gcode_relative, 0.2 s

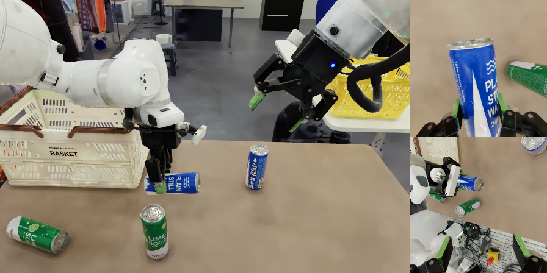R 396 -100 327, 0 51 -86, 1 -86 -51, 88. L 444 123 98, -27 -12 -95, -96 10 26, 53. Camera -80 20 609, 82 1 -57, 2 -100 2

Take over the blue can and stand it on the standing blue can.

T1 G91 G1 X-0.2 Y30.8 Z1.4 A4.2 B0.3 C0.0 S87.6
T2 G91 G1 X-7.4 Y-10.4 Z43.4 A-11.2 B-3.7 C3.8 S13.7
